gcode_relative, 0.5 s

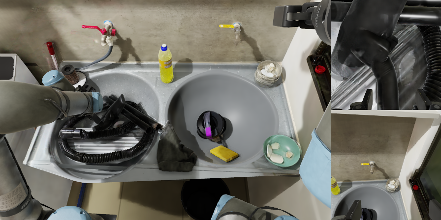R 260 -229 729, 80 -18 -57, -14 -98 11, 87. L 492 385 -12, -5 -36 -93, -61 -73 32, 61. Camera -109 -12 996, 55 7 -83, 6 -100 -5

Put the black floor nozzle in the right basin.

T2 G91 G1 X-1.7 Y4.1 Z-2.5 A-0.3 B0.4 C1.5 S61.0
